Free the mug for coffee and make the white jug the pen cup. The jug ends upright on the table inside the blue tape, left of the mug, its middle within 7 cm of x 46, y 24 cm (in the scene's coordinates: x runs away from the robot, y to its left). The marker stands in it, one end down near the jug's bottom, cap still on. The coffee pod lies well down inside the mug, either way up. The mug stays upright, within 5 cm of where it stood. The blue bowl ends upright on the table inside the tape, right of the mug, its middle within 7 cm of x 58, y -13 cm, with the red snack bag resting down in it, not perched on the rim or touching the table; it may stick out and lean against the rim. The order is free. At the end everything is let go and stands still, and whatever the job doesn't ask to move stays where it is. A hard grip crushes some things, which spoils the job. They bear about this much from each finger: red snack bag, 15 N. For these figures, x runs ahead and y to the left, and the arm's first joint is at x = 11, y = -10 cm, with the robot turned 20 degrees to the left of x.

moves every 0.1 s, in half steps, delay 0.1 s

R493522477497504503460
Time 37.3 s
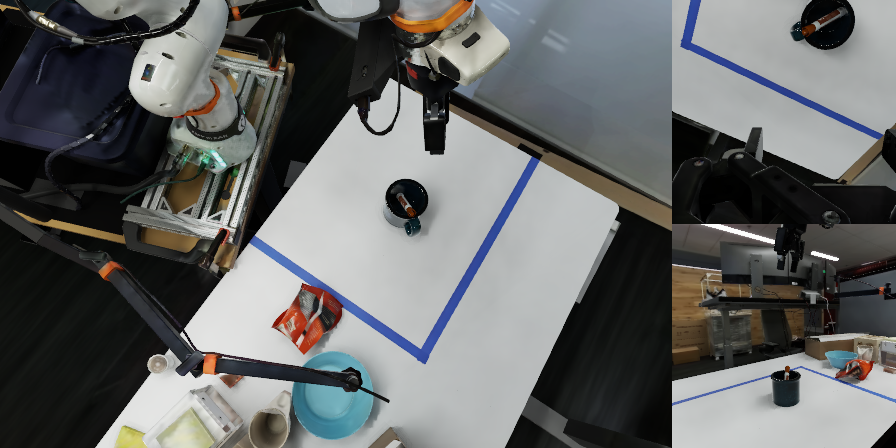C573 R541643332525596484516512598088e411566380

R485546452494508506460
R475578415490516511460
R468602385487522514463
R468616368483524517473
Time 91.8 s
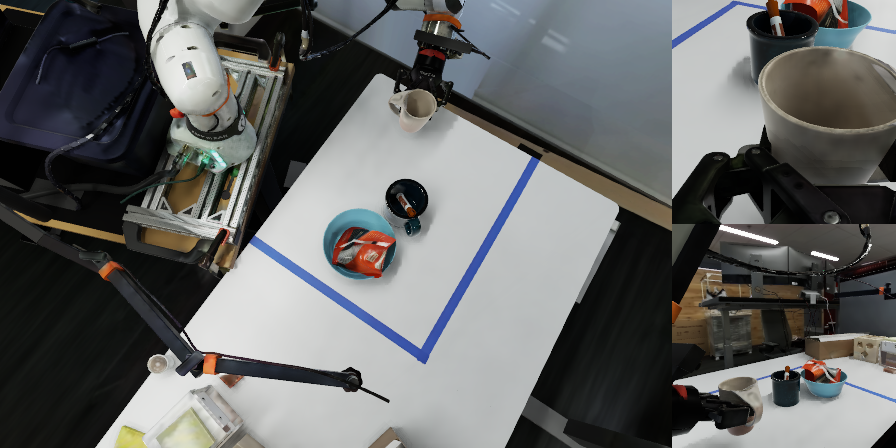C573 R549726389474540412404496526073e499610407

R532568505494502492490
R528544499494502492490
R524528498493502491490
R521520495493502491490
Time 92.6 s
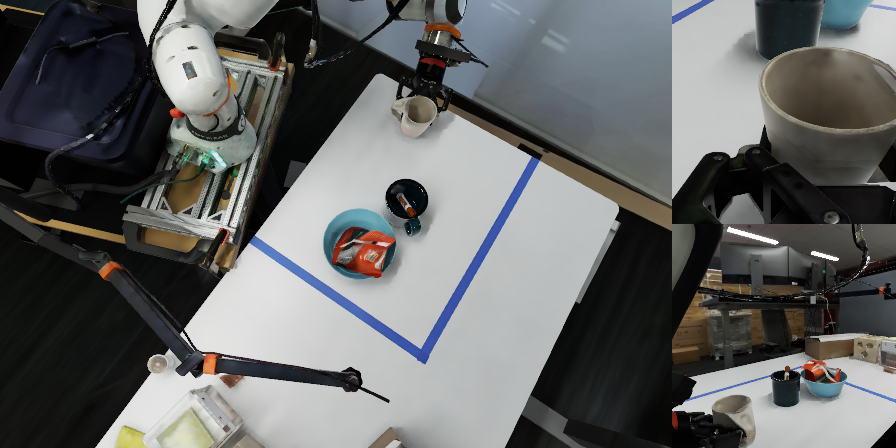C573 R552735391474541412404497527073e502619409

R508510496495500496490
R504506499
hold
hold
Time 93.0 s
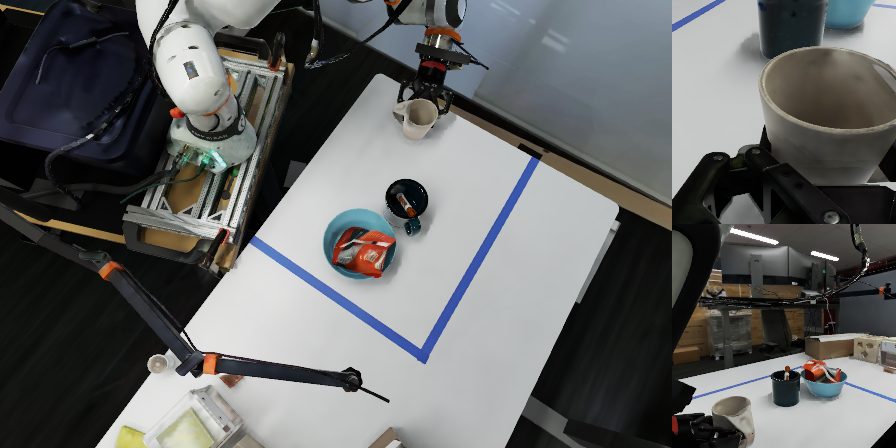C573 R553737390475539411404500527073e502622410

hold
hold
hold
R498500499502500501514
R498500499502500501512
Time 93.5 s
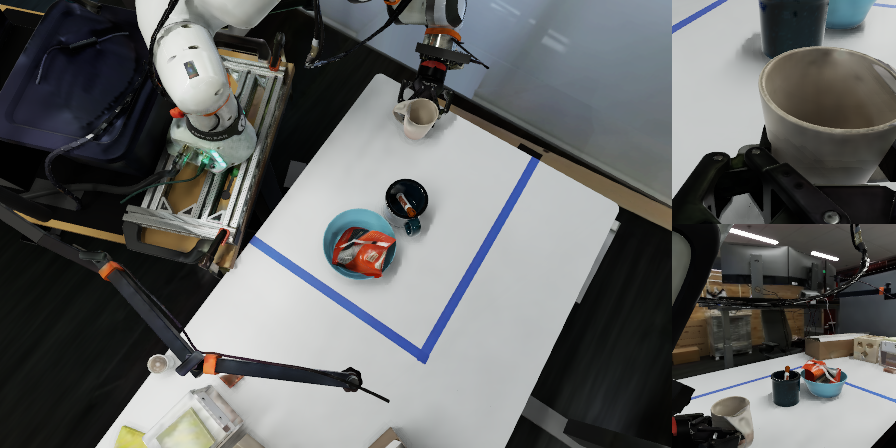C573 R554737391475539411404500527073e502622411

R498500499502500501512
R498500499502500501507
hold
hold
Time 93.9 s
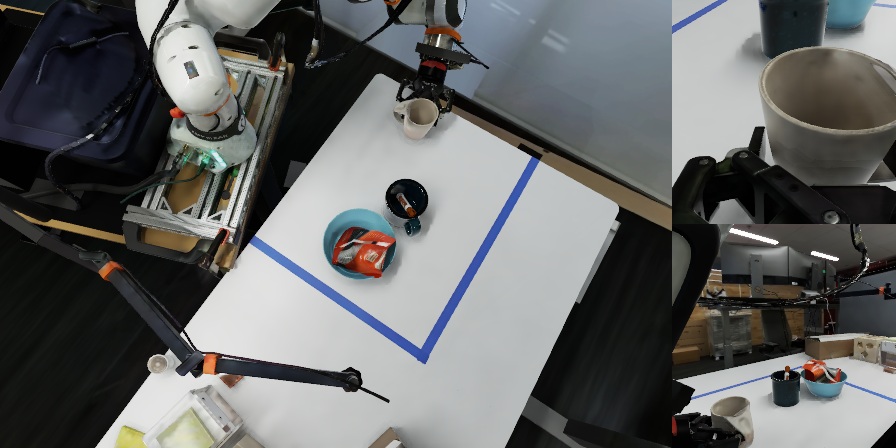C573 R554737391475539411404500527084e502622411

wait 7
R503480527
R512462551
R518428570513496500460
R522396577523492500460
R510386537542488500460
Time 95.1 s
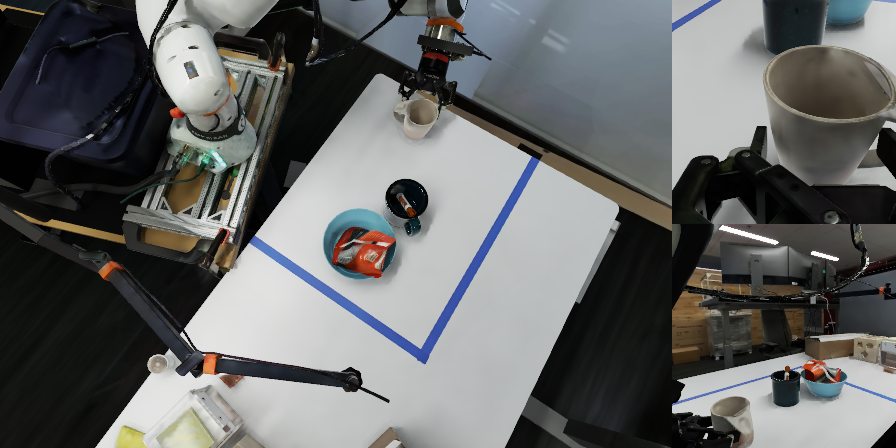C573 R556733397477543413403500526077e501618410

R494388492556484498460
R473408425566482498466
R455424374572480500476
R440440344572480500485
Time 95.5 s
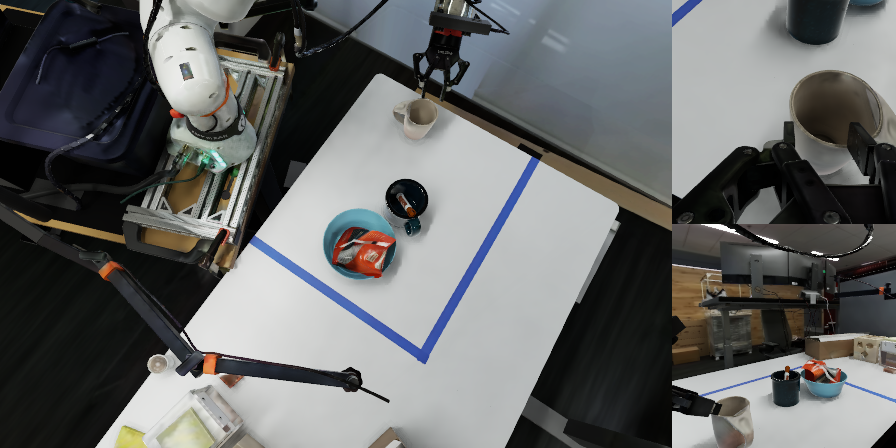C573 R561719398486565426401496516040e493598400

R430452336570480499495
R426460343567480496500
R429464352565478495500
R433468358565478495500
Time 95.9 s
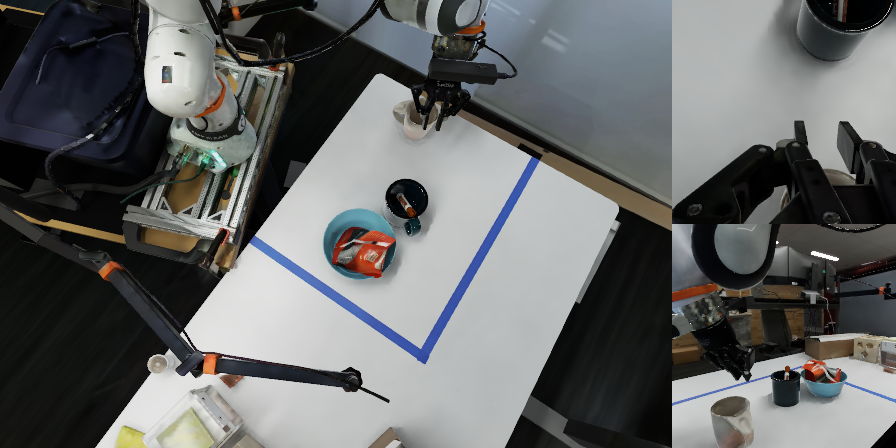C573 R555714373492588453400493505029e476576379

R441472365563478495500
R459478405544484494500
R465486412541484493500
R478492448529486495500
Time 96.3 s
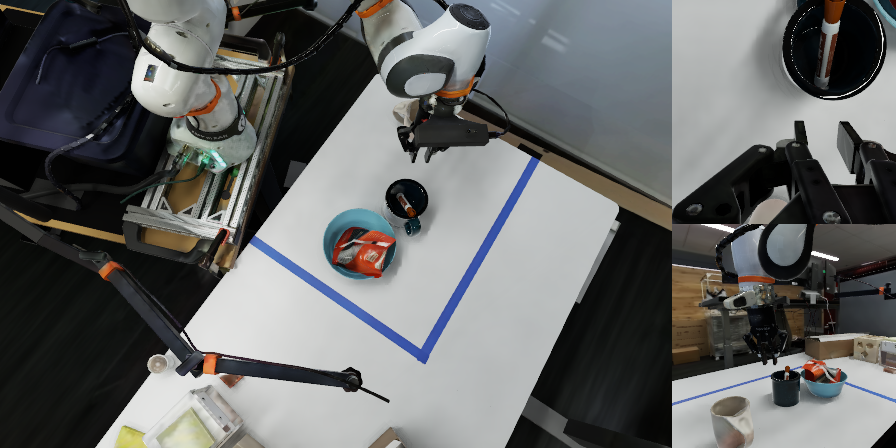C573 R547710352496598481400495495029e462569370

R478496435535484495500
R484496443529486495500
R492496457520490496500
R500496477510494497500
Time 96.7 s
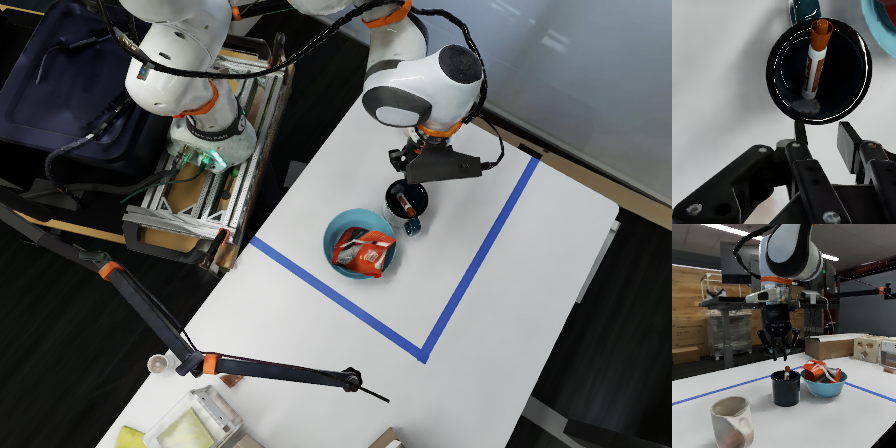C573 R543710343499600497401498489029e458568368

R505496498505496498500
R508496507
R508496507
R508496507
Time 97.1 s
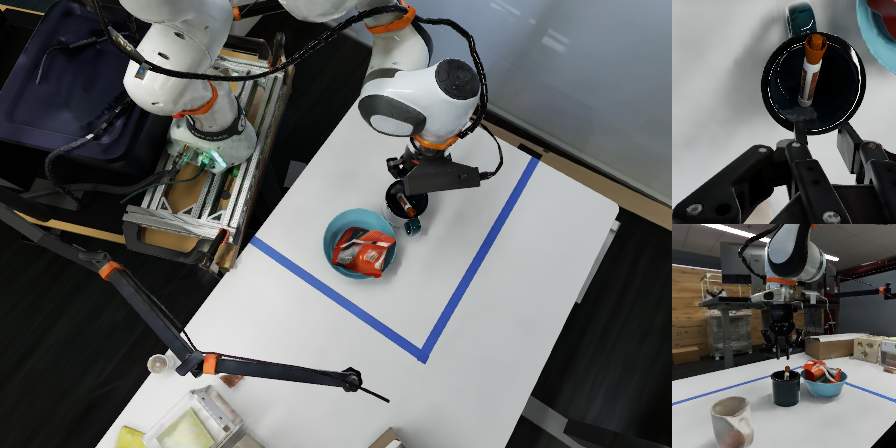C573 R542710341499600499401499488029e458567367

R508496507
R507498505
R505498504
hold
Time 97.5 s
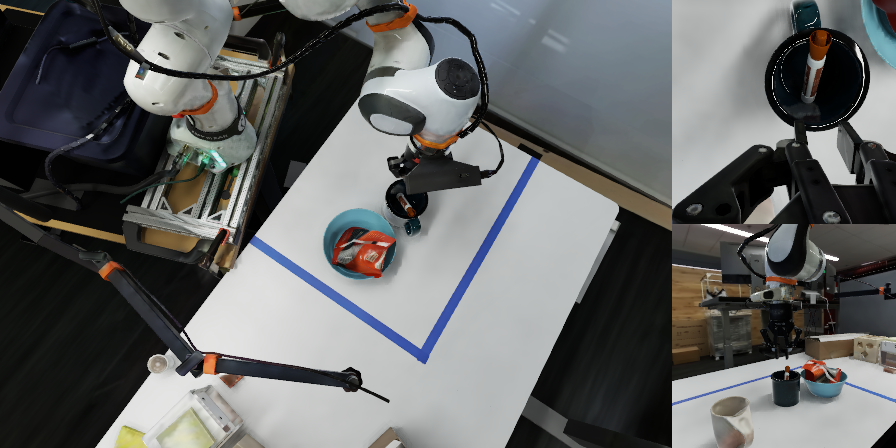C573 R543710342500600500401500487029e458567367

hold
R501500496
R501500496
R501500496
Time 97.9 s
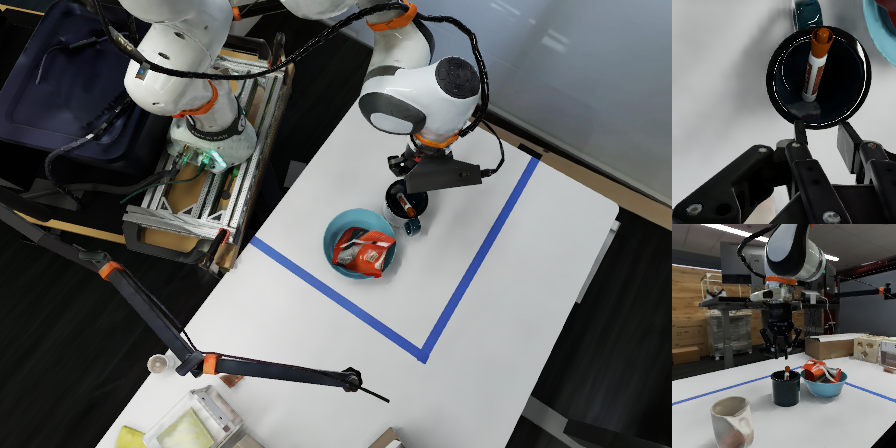C573 R543710342500600500401500487029e457567367

hold
hold
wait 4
R500518477499496502500
R497534453499492502500
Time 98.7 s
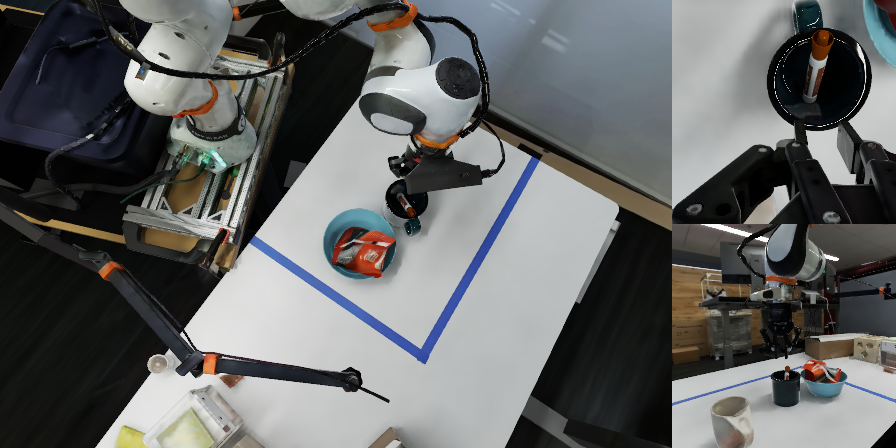C573 R543709342500600500401500487029e458568367

R497560442499492502500
R500580439500492500500
R502598456
R503608473
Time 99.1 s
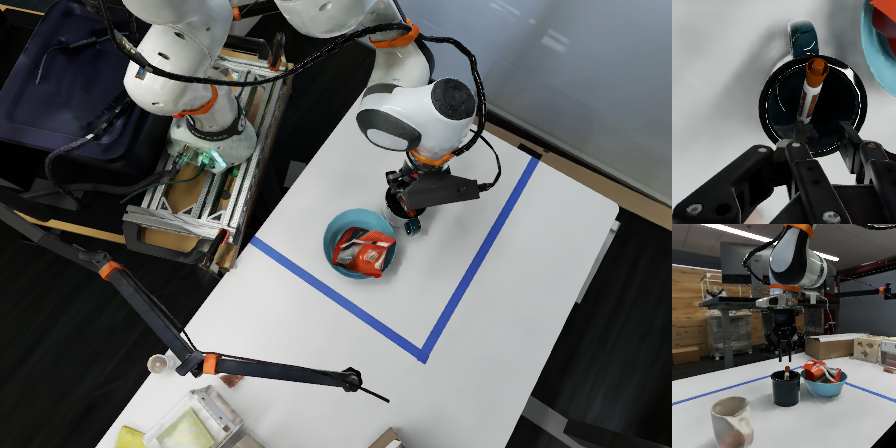C573 R542715335500600500401500483029e462570364

R506596487
R507580492
R507552492
R507530492
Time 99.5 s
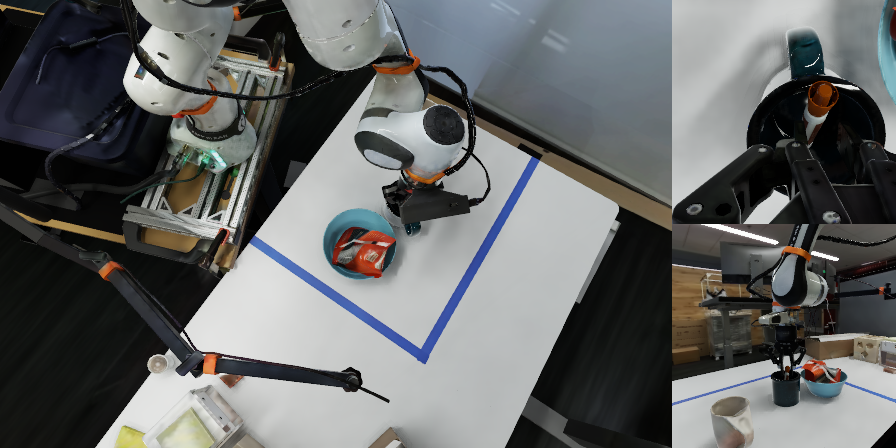C573 R542728334500600500401500483029e471574360

R507514492
R505506491
R503506492
R500506494
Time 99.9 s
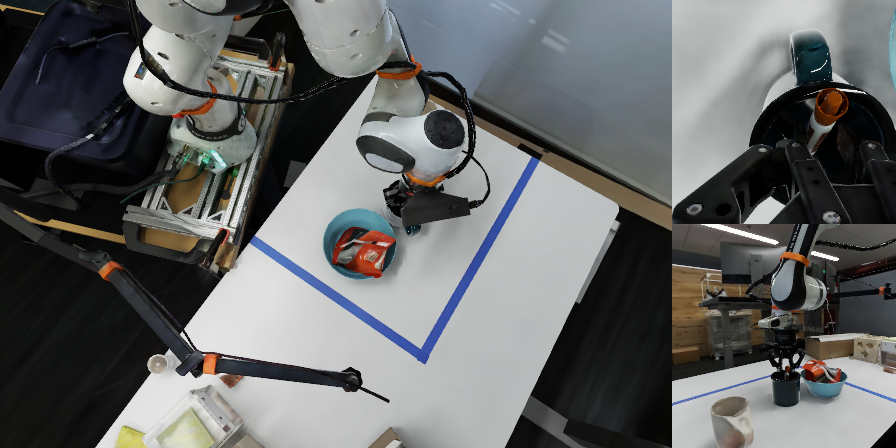C573 R543730333500600500402500482029e473576359

R499508496
R500506500
R503504503
R502500505
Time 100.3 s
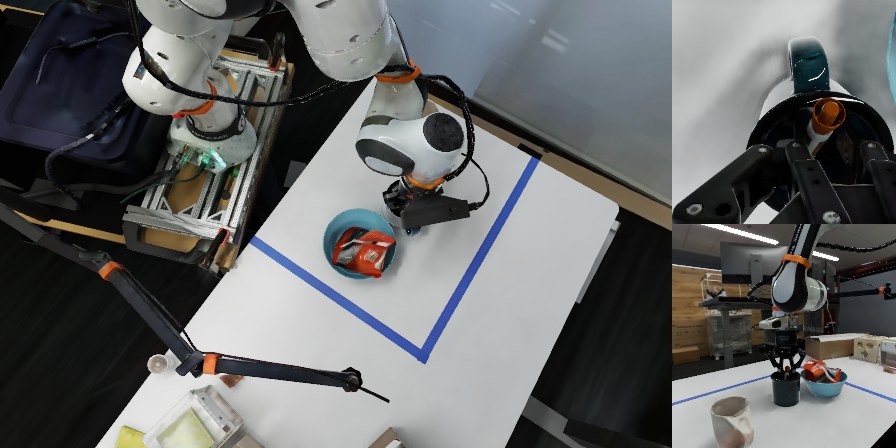C573 R542731332500600500402500481029e474576358

R502498505
hold
hold
hold
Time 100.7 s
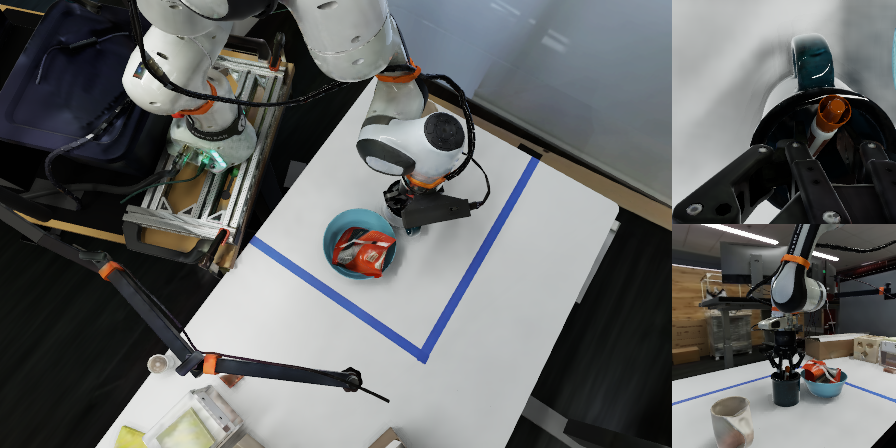C573 R543731333500600500402500481029e474577358

hold
hold
R498498499500502500470
R498498499500500500470
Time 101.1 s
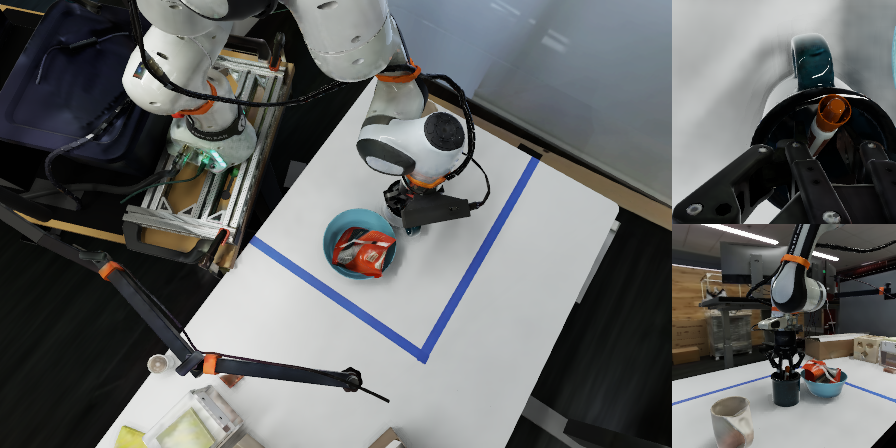C573 R543731333500600500402500482029e474577358

R498498499500500500472
R498498499500500500482
R498498499500500500483
R498498499500500500483
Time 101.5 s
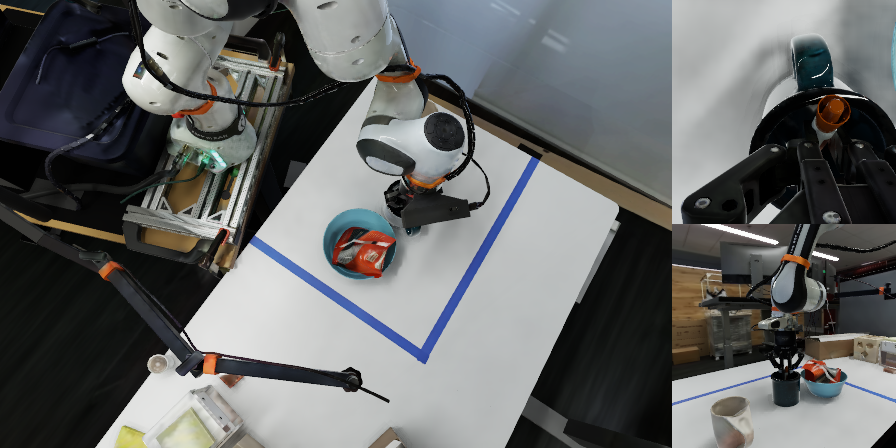C573 R543731333500600500402500482016e473576358

R498498499500500500483
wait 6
R499464496
R499432491
R500386487
R500350489
R506358536491504501490
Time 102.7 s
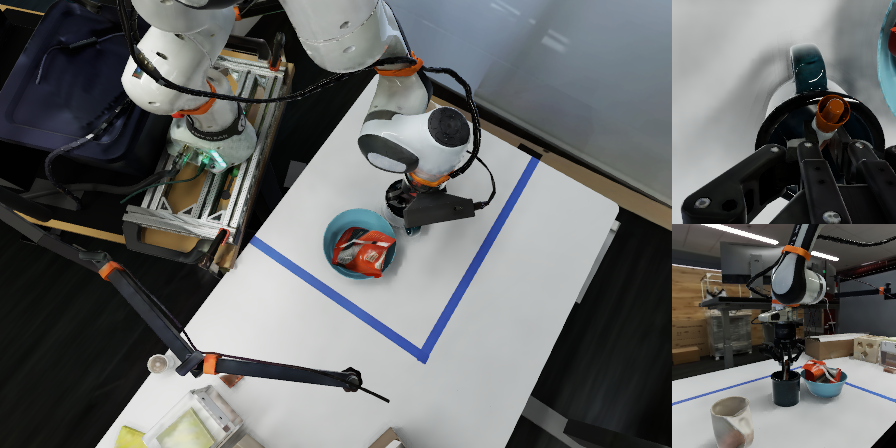C573 R543722330500600499401500484016e468573360

R513380585481506500490
R516424635472512501490
R514460668468516501490
R512482678468518501490
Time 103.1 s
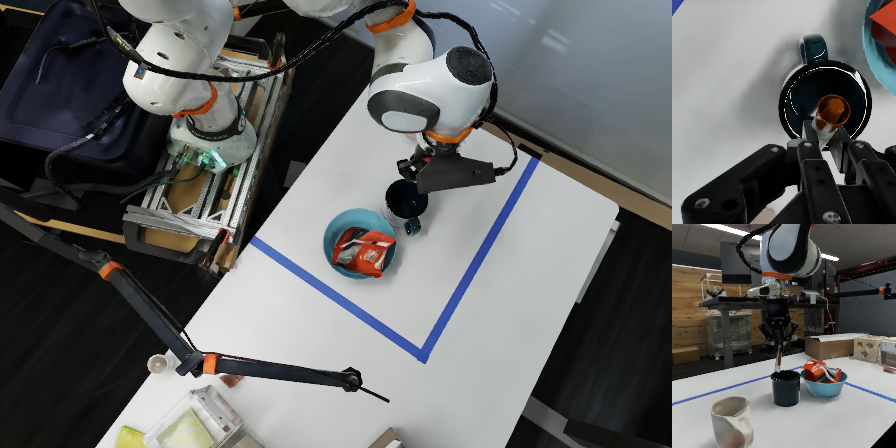C573 R547704340501599489401499487016e457567368

R512488672466520499490
R517488663465520498490
R524482657465522498490
R532480657465522498490
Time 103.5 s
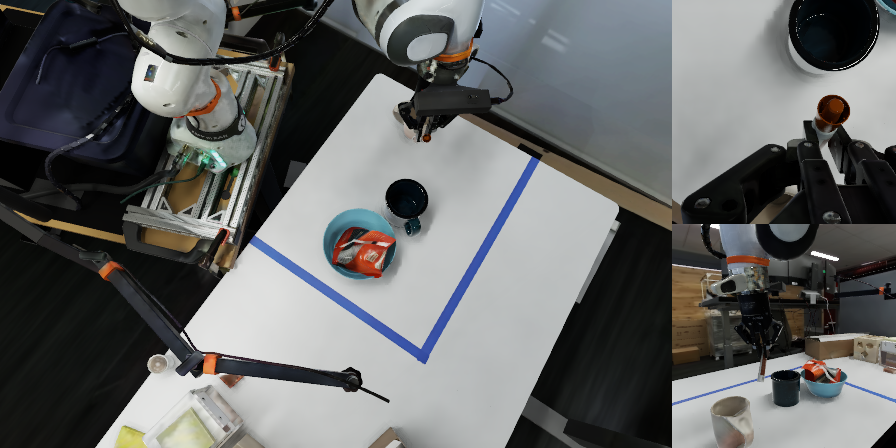C573 R548702366500596471400499496016e456566375

R540486660465522498490
R536498614475516500490
R531510570487510502490
R522518527495506502490
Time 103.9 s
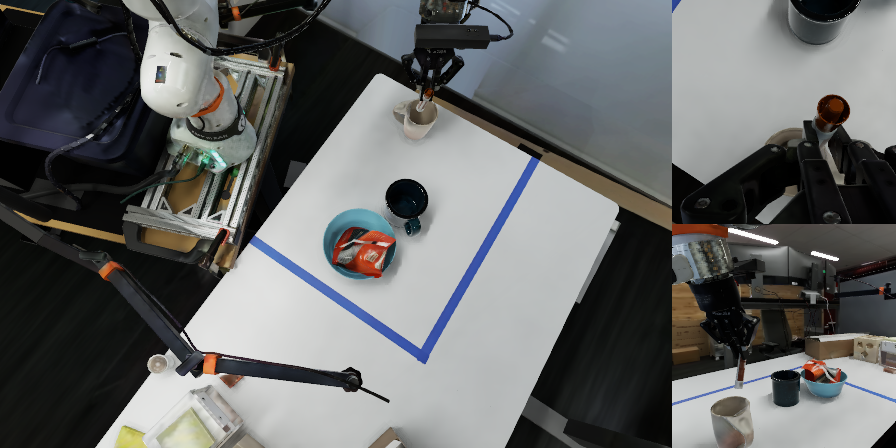C573 R551697387499590456400501504016e460568380

R516518503499504504490
R512514502
R509510505
R508508507
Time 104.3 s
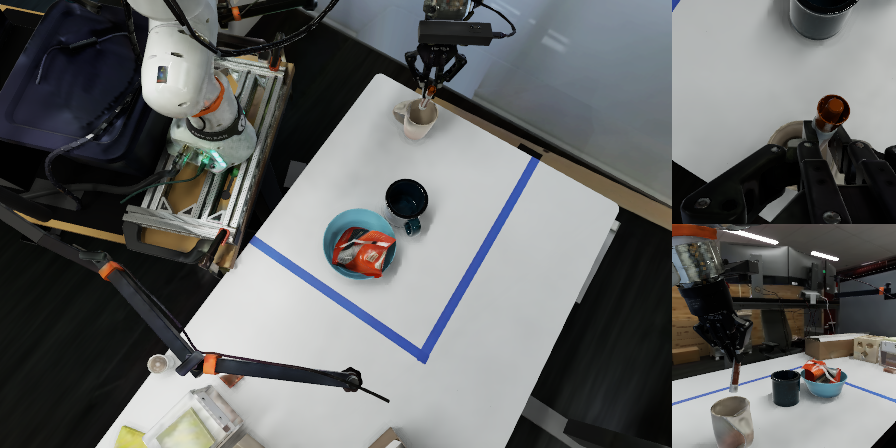C573 R553699388498589455400501506016e464570381

R504506506
R502504505
R499500504
R499498504
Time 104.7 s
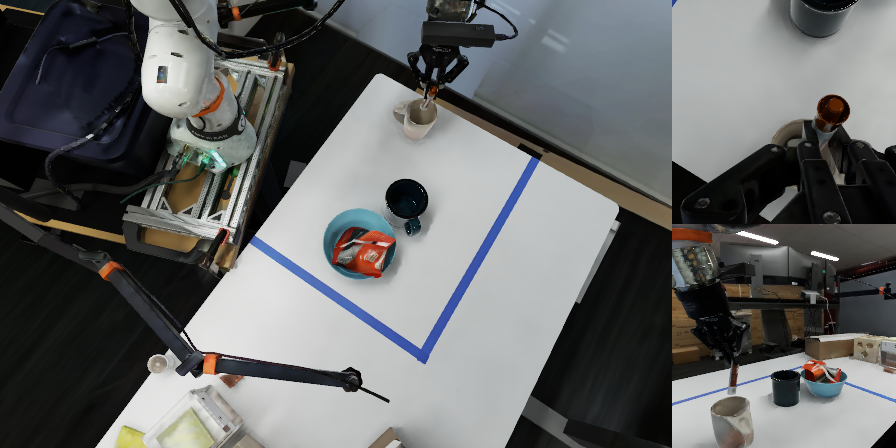C573 R554700388497589455400500507016e466570381

R497498501
hold
hold
R499498497
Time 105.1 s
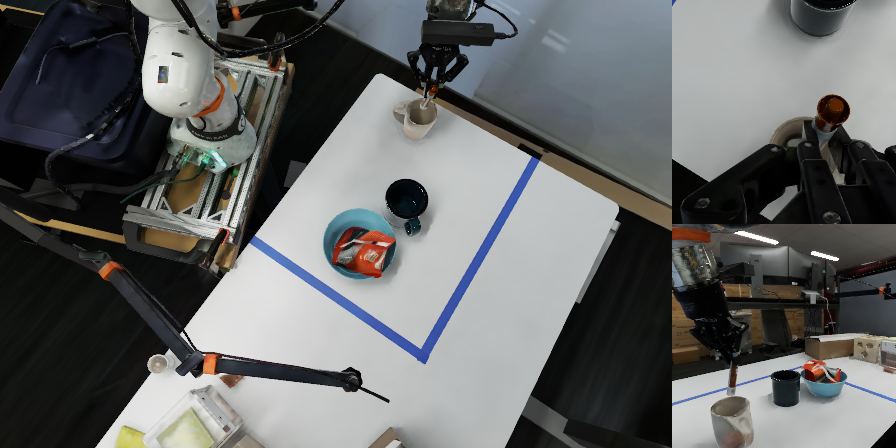C573 R554700389497589455400500506016e466571381

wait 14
R497534501
R499566504
R502598507
R506622513
R510628514
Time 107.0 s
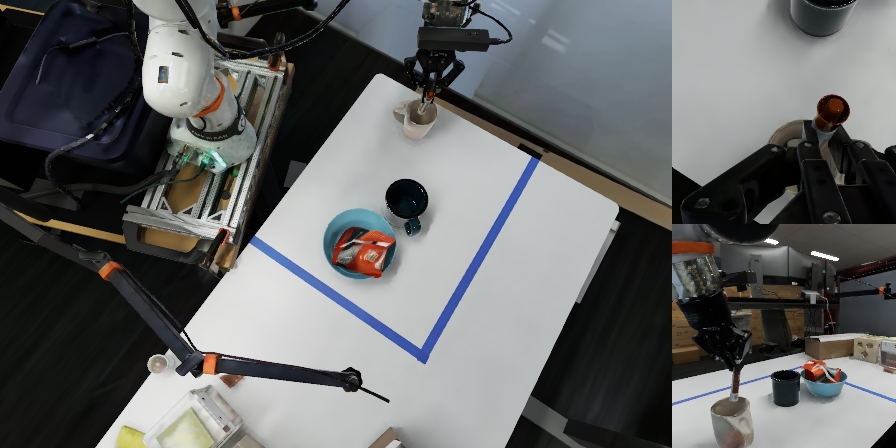C573 R553705388497588453400500506016e469572381

R514626515
R516606514
R520586515
R523558514
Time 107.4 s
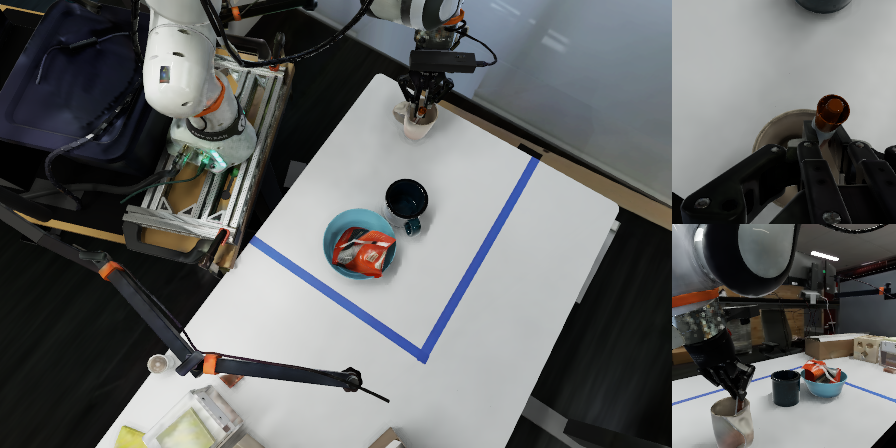C573 R551721389497589454400499505016e479578381

R523536512
R521522512503502499515
R522514510503502497515
R518514508501502498515
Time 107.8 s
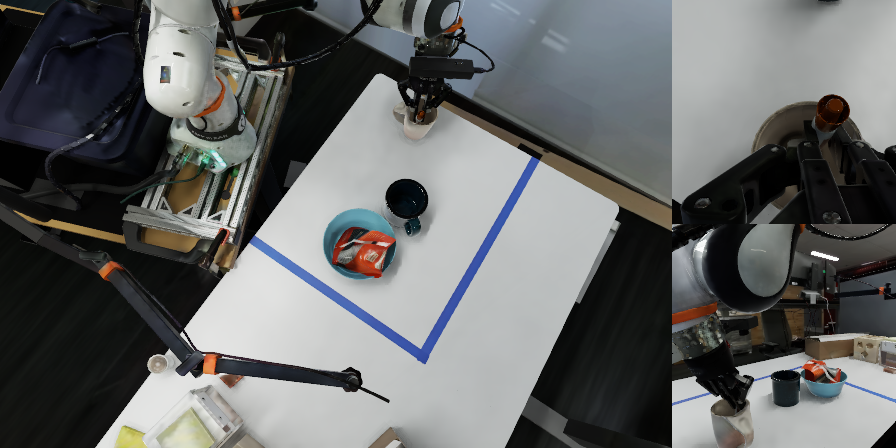C573 R552725389496589454400499506019e482580381

R514514507503502499508
R509514505
R503510503
R502504501
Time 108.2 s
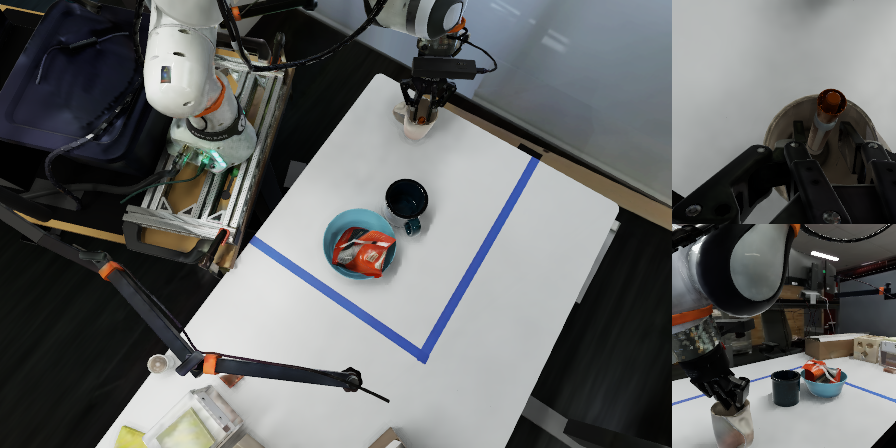C573 R554727390497589455400500507031e484582382

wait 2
R498496499
R498496499
R496496499
R496496499
R496496499
R496496499
R496496499
R496496499
R496496499
R496496499
R496498501
R496498501
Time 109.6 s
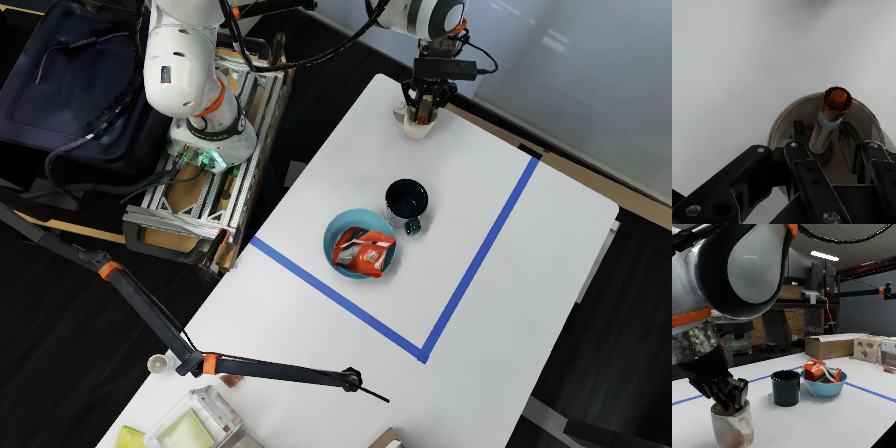C573 R555727391497589455400500507031e484582382

R496500501
R496500501
hold
hold
hold
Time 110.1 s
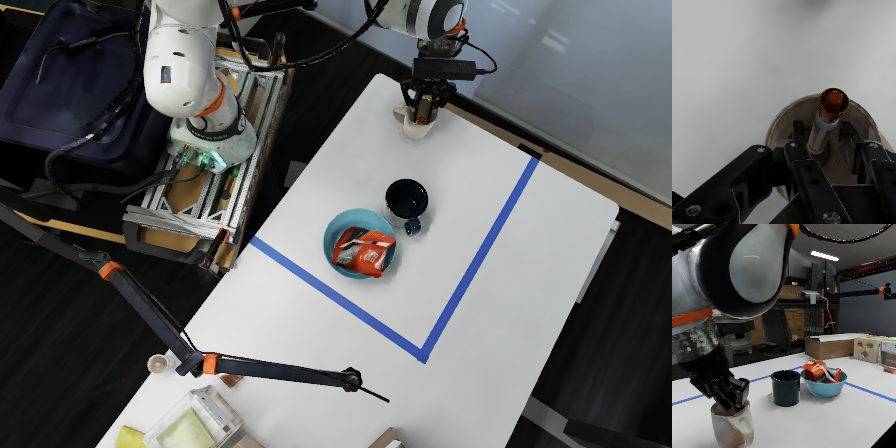C573 R554727390497589455400500507031e484582382

hold
R500466511
R501432522
R492394499492508504529
R479368469487516508529
R463386411478528516527
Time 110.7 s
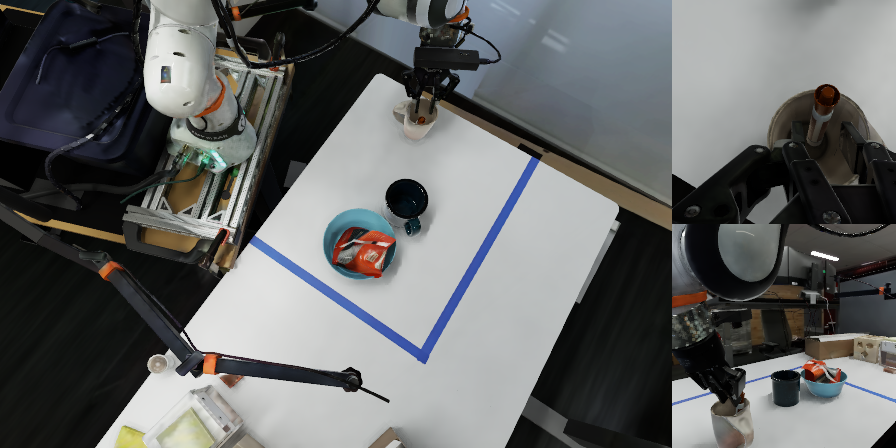C573 R554719392496589454400500509037e480579382

R452414369473538518518
R436452344474538521509
R424478336476538519500
R407494341481534517500
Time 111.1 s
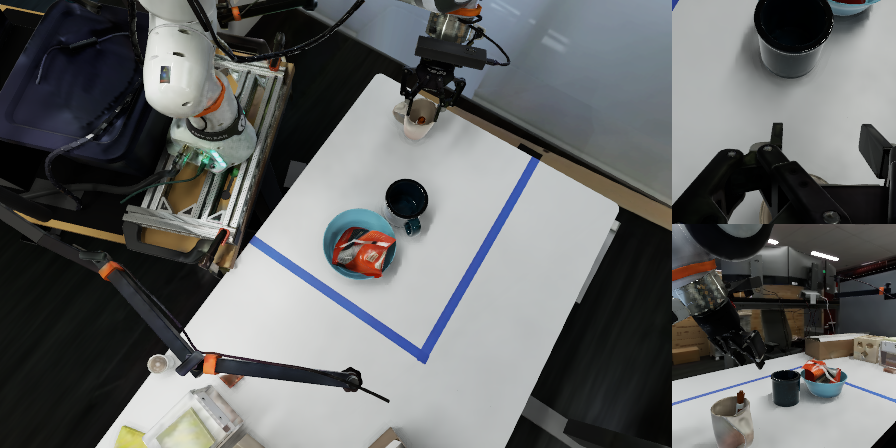C573 R548705374482581444403497526060e473574380

R392498348485530514500
R383496355486524510500
R376494357485520507500
R373494360485516505500
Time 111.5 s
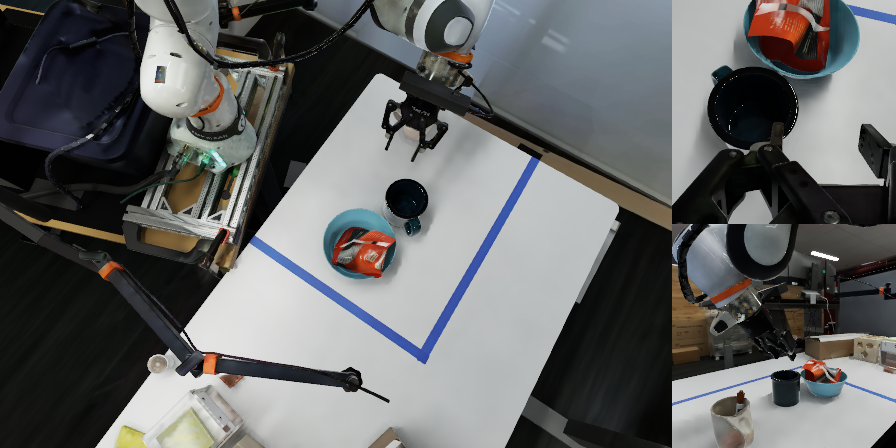C573 R532706351467574442409491541060e470572376

R373498365489514502500
R372502369491512501500
R372504369492510499500
R371506370492508499500
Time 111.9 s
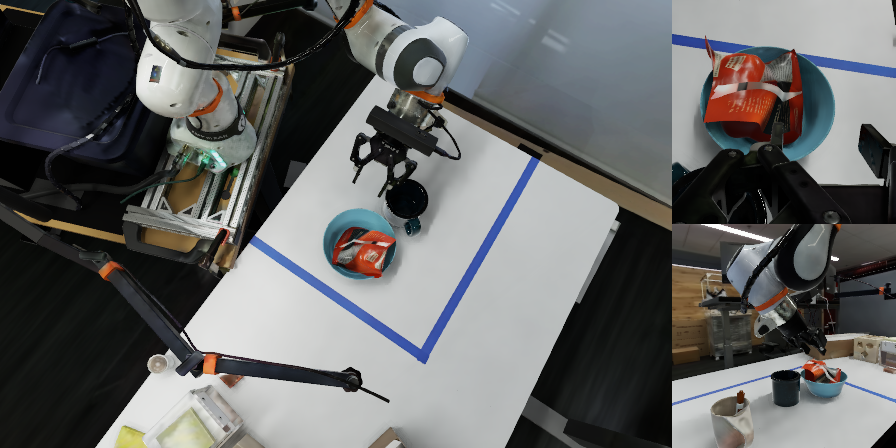C573 R513706330459569440413491549060e462569372

R371508372494508500500
R371508372494508500500
R373508373494510500500
R375508372494510500500
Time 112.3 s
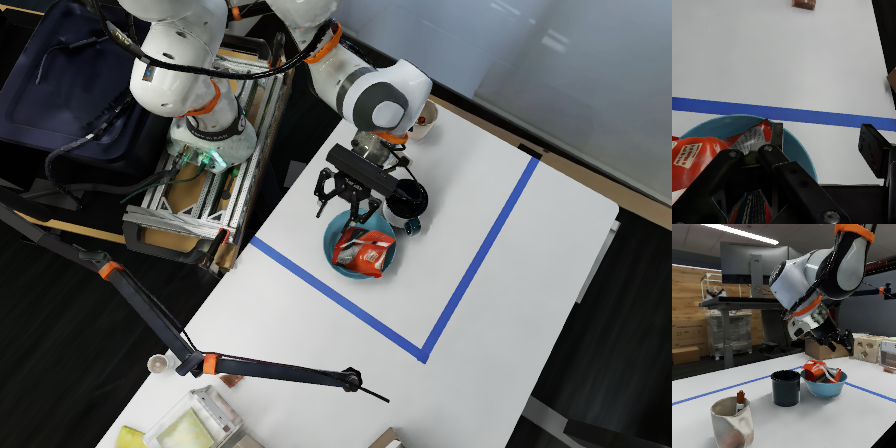C573 R493707311455566440416491553060e455567367

R375508372494510500500
R376508370494510500500
R376510370492510499500
R374512369492510499500
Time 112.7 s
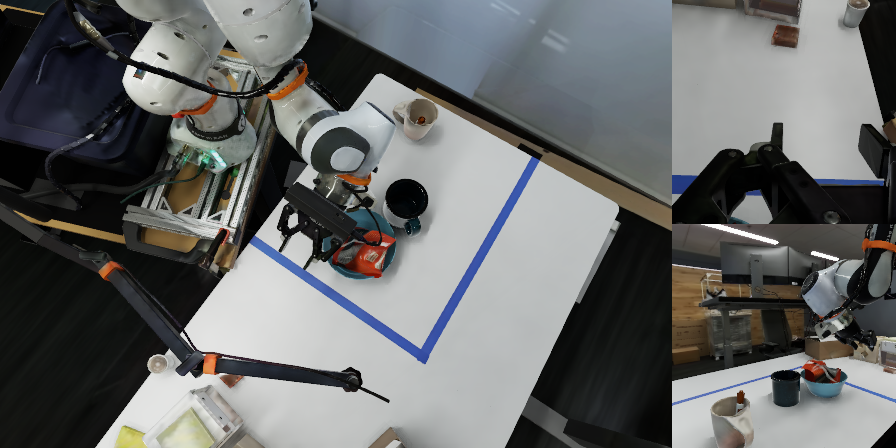C573 R474709292451563440418492557060e451566362

R374514369491510501500
R372522369492512504500
R371528366492512506500
R370534363489514507500
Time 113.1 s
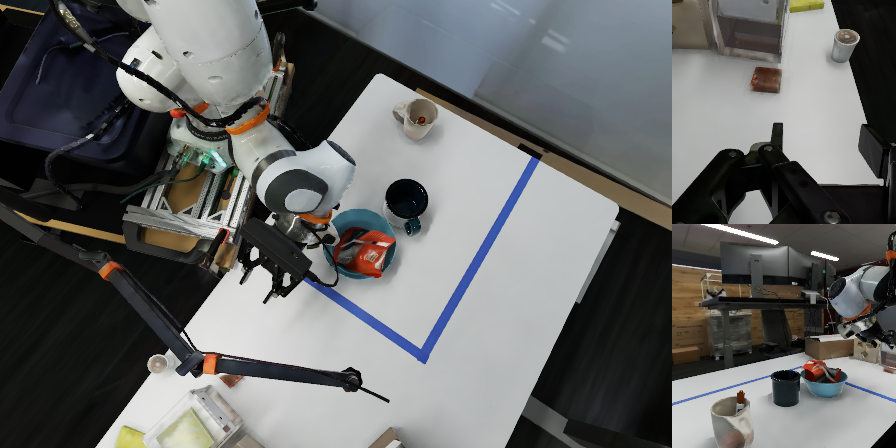C573 R454710275448561440422494562060e448567356

R367542360487516508500
R362560374484520509500
R358576385481524512500
R359604417478530516500
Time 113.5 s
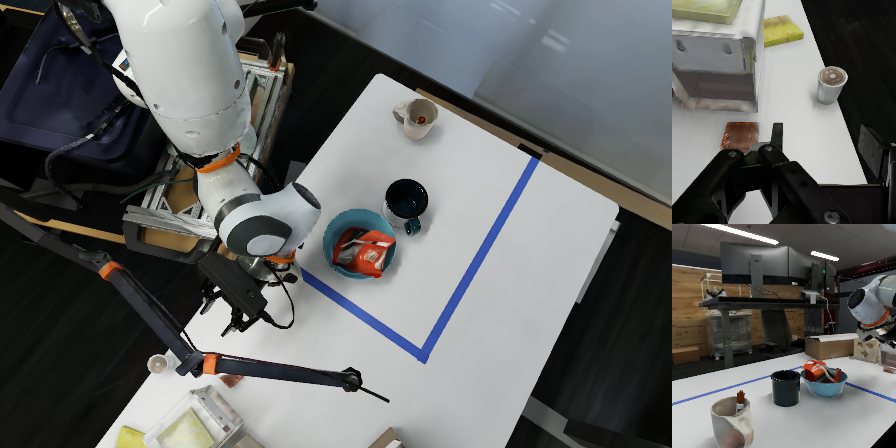C573 R433714260441556442428496569060e453572345

R363626444474534519500
R406604459480524516500
R445572462485512512500
R479540463490504509500
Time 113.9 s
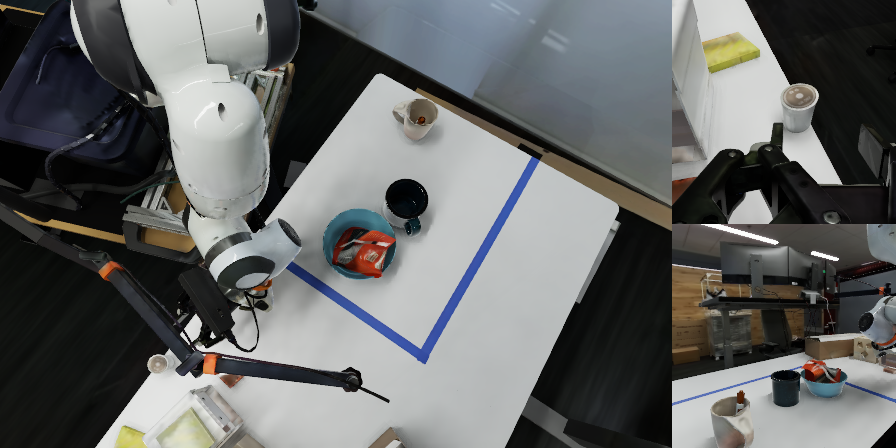C573 R414727256429548448440498580060e463584330

R494514464492500506500
R496500469492500504500
R497496473494500504500
R495500479
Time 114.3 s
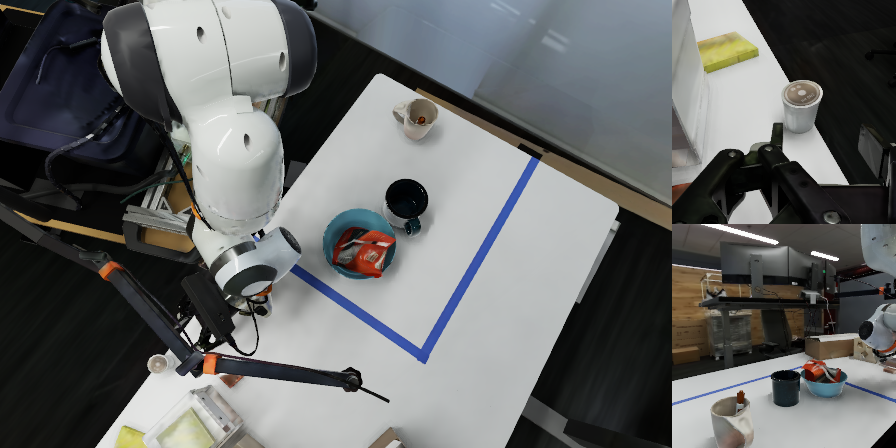C573 R413730254428545447441499581060e467590326

R494504487
R496506494
R496506499
hold
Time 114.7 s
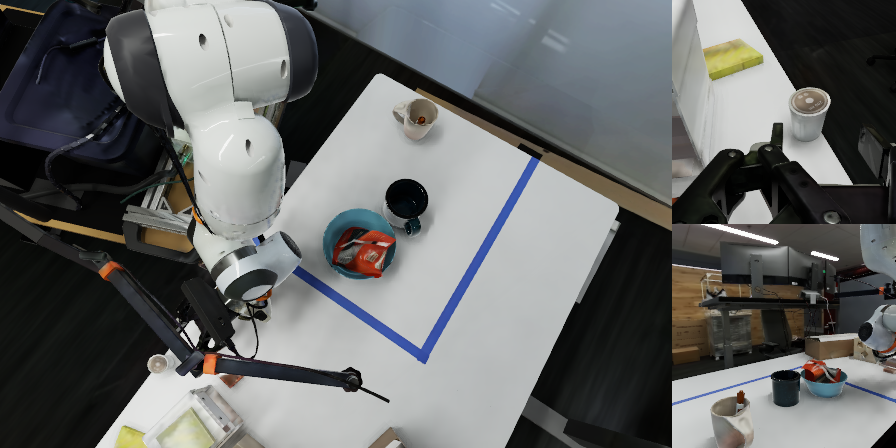C573 R413730251427544447441500581060e467591325

hold
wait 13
R476522483
R449546463
R429562448
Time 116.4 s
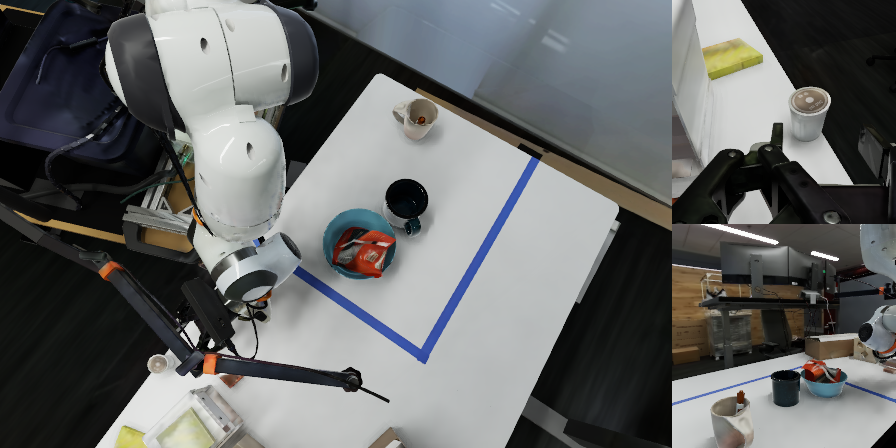C573 R412731251427543447441500581060e467592323

R418574438
R429572443
R443564451
R468548465
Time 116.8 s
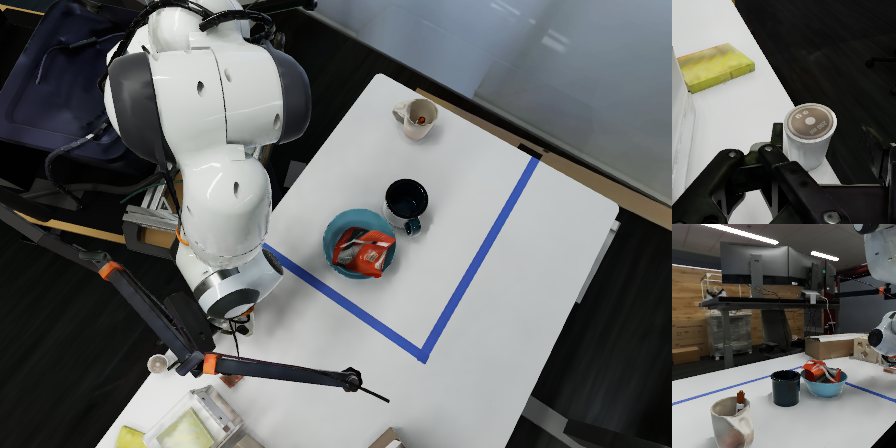C573 R401736244426543448442500582060e465599316

R487536476
R497526484
R500520489
R501518492
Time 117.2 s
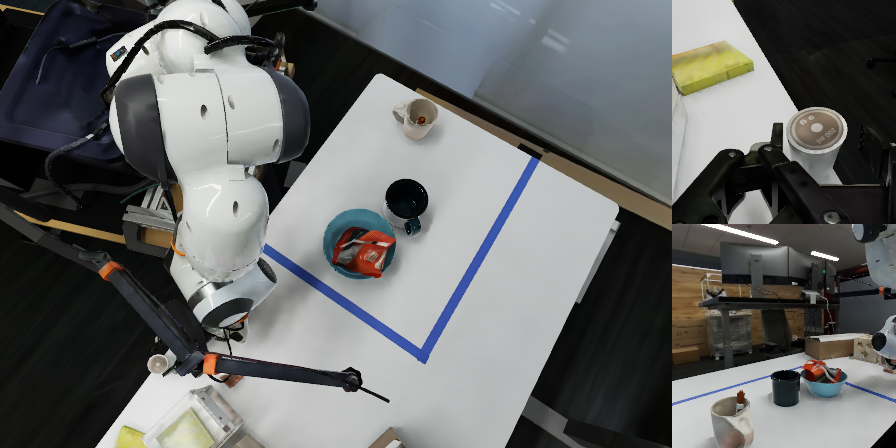C573 R398739242426542448442500582060e464603313

R500518494
R498516495
R498512495
R499506497
